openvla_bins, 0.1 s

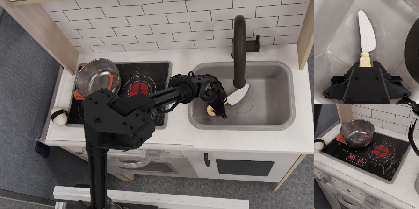R 150 5 783, 36 30 88, 48 75 -45, 29. Camera 764, -23 -39 -89

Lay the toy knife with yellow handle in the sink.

128 128 129 128 129 128 192
